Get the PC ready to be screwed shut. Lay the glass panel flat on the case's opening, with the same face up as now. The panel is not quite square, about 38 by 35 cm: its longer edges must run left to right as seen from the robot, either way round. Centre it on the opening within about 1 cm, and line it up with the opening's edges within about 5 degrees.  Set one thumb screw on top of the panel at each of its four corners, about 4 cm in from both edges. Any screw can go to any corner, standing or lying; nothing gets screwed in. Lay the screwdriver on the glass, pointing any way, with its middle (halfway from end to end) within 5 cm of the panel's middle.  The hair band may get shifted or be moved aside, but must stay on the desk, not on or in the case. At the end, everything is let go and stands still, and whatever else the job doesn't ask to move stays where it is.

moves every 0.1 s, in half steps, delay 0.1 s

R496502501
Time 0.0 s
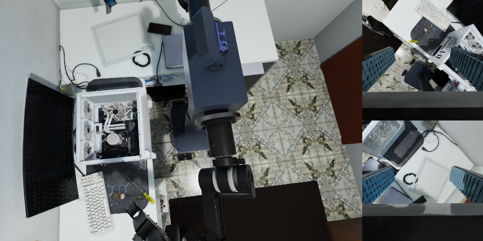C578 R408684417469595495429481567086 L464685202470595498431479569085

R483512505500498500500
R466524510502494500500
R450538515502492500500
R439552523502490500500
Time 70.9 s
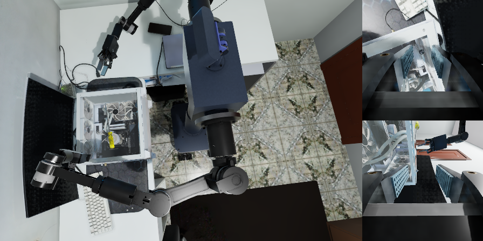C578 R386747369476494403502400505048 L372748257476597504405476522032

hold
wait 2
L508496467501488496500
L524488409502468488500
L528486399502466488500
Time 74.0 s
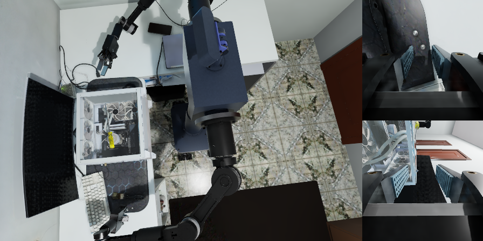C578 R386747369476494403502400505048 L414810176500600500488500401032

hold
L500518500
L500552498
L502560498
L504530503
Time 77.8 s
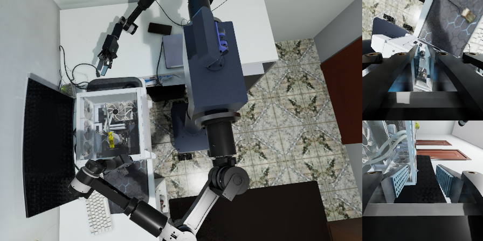C578 R386747369476494403502400505048 L435749255502600501409502458009

L528510556497522504491
L504502509
hold
hold
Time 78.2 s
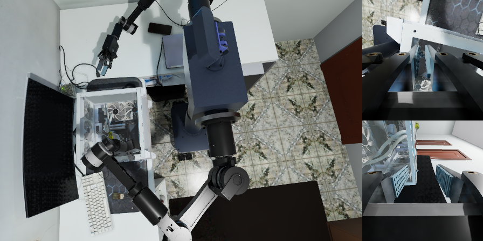C578 R386747369476494403502400505048 L439750263501600499405500468009

hold
L500500500500500500525
L500500500500500500525
L500500500500500500522
L500500500500500500506
hold
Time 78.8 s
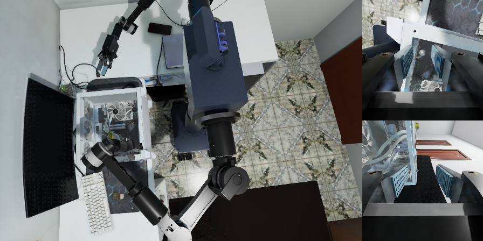C578 R386747369476494403502400505048 L439750263501600499405500468032

hold
L501492464503490493500
L506474395510474478500
L510470388513470474500
L504486446507484487500
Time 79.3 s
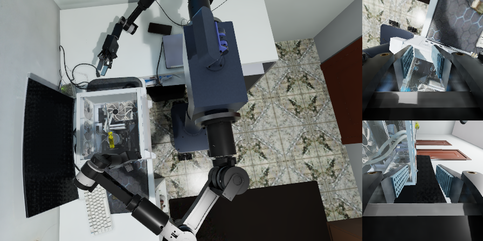C578 R386747369476494403502400505048 L439747246513599506412514454032

L502498490
hold
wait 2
L485514493502492500500
L448552472506474503500
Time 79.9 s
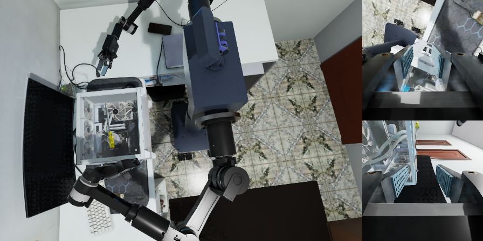C578 R386747369476494403502400505048 L439747245514599508414516452032

L412604430507452503500
L402656377503436505500
L418692323495428505500
L459704282487430504500
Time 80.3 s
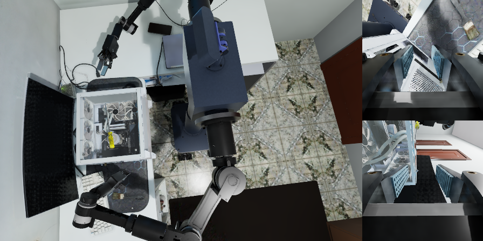C578 R386747369476494403502400505048 L419778221504599514442513419032

L503690268479440502500
L533648299478454500500
L535588372486474499500
L516532450496492499500
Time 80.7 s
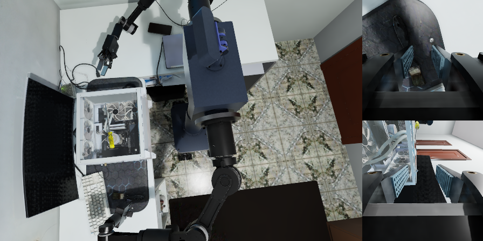C578 R386747369476494403502400505048 L422810179500600500474500403032

L502506490
hold
hold
hold
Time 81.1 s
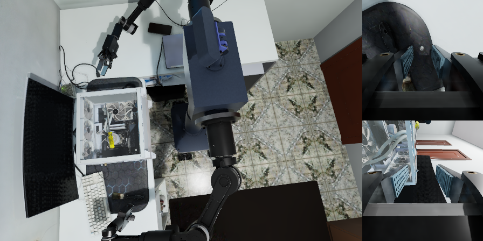C578 R386747369476494403502400505048 L422810178501600500474500403032

L498518502
L497552504
L499558504
L500530502
L500508500
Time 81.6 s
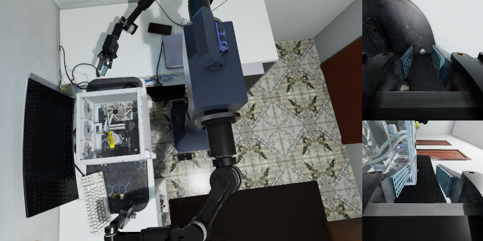C578 R386747369476494403502400505048 L422819178501600500474501403032

hold
hold
hold
L500500500500500500468
L500498500500500500468
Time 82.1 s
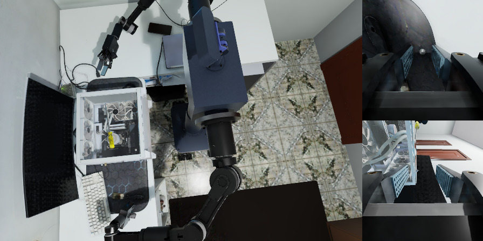C578 R386747369476494403502400505048 L422819178501600500474501403021

L500500500500500500479
L502500500500500500491
L500500500500500500491
L498500500500500500491
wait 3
L482482519502498500491
L438432567510498502491
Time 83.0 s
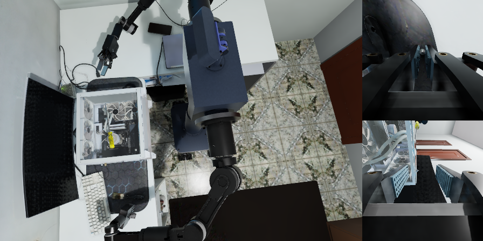C578 R386747369476494403502400505048 L420818179500600501475501403009

L391366630522500504491
L369302678530504504491
L380254705532508502491
L435350624516506503491
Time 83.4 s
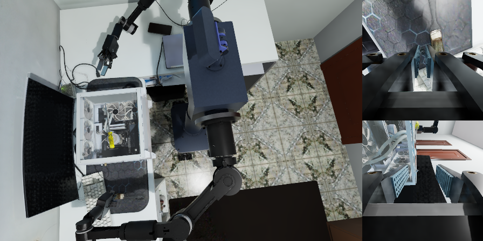C578 R386747369476494403502400505048 L396778215499598521473520406009

L463346617514510503491
L472282655520516500491
L485290650518518501491
L503372588508512500491
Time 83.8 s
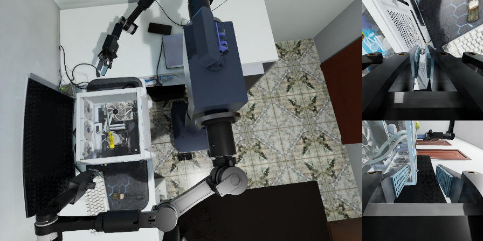C578 R386747369476494403502400505048 L391740243501594533464531412009

L504452533
L501492506
hold
hold
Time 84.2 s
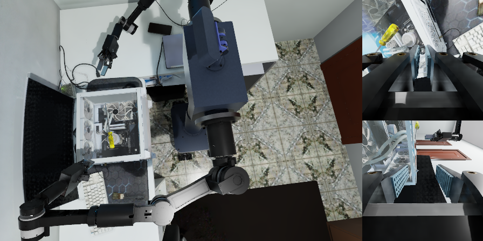C578 R386747369476494403502400505048 L391733247502594534462532413009

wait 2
L502504523498508502491
L508512583493528507491
L523522655486554511491
L546530713480576517491
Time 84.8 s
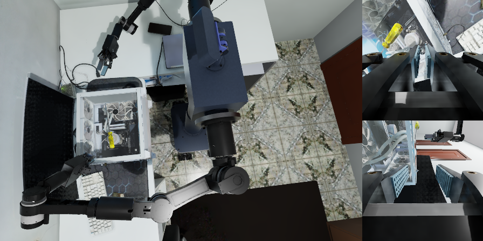C578 R386747369476494403502400505048 L394736264504596527443525422009

L574538745478588520491
L606542751480594520491
L629542735482594521491
L634540699486584518491
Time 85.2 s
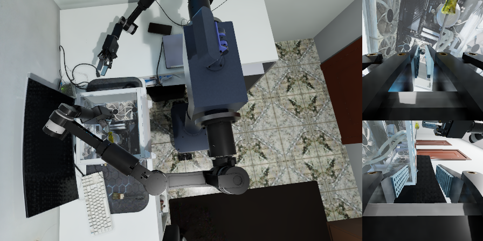C578 R386747369476494403502400505048 L415745316501600510403504476009

L618532647491566515491
L577520586494540509491
L531508530498514502491
L505502505
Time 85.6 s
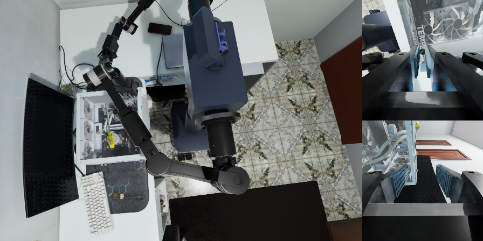C578 R386747369476494403502400505048 L432750337497600506400497509009

L500500500
hold
hold
L500500500500500500540
L500500500500500500540
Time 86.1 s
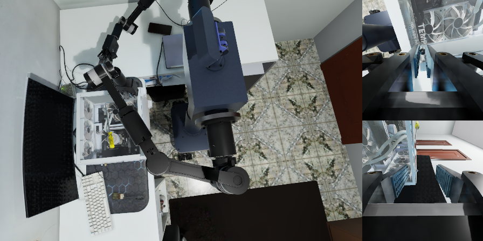C578 R386747369476494403502400505048 L432750337497600506400497508014

L500500500500500500540
L500500500500500500540
L500500500500500500536
L500500500500500500526
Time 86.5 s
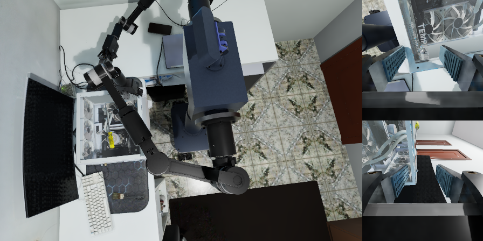C578 R386747369476494403502400505048 L432750337497600506400497508072

L500500500500500500511
hold
hold
hold
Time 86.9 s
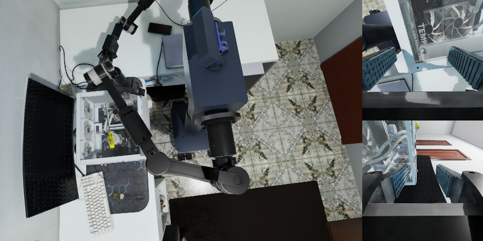C578 R386747369476494403502400505048 L432750337497600506400497508082

L492492490
L471474460500496502500
L446448422502492502500
L430424390504488503500
L424404365503486505500
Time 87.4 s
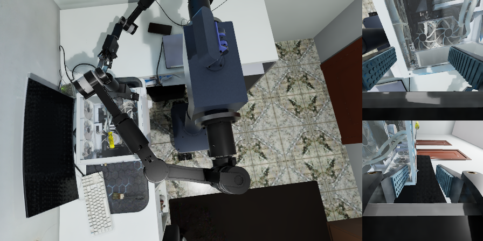C578 R386747369476494403502400505048 L421739321495600506400495503082

L431390350505486505500
L448382349509486504500
L463382354511486504500
L481390370513488507500
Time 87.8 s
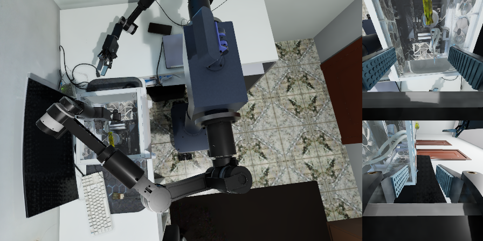C578 R386747369476494403502400505048 L410715290491599511401492494082

L495406391511492506500
L502430417509494504500
L503460452506496503500
L501486484
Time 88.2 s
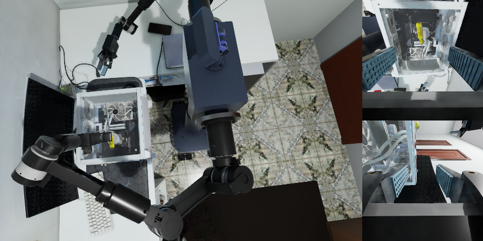C578 R386747369476494403502400505048 L410700272487598518401489488082

hold
hold
hold
hold
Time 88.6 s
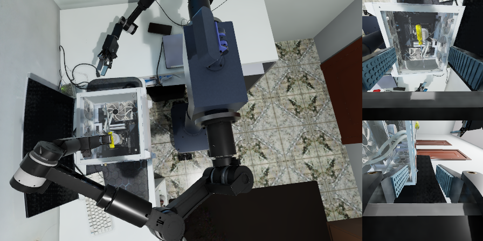C578 R386747369476494403502400505048 L410699271487598518401489488082

hold
hold
hold
hold
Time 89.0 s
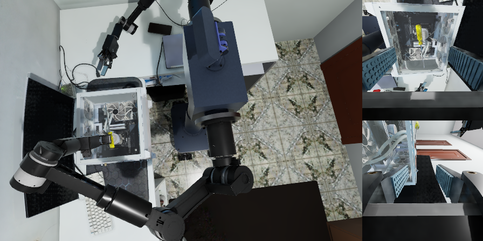C578 R386747369476494403502400505048 L410699271487598518401489488082

hold
hold
hold
hold
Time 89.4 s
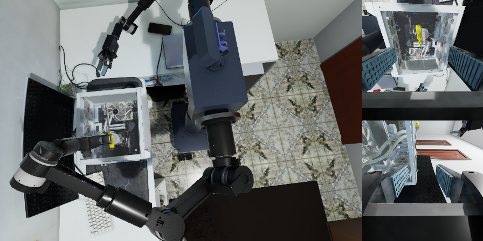C578 R386747369476494403502400505048 L410699271487598518401489488082

hold
hold
hold
hold
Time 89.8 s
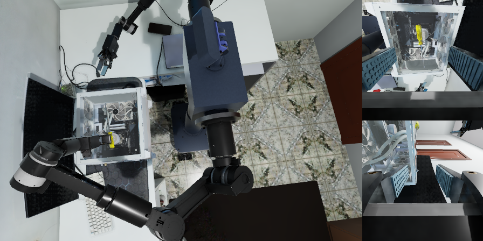C578 R386747369476494403502400505048 L410699271487598518401489488082

done
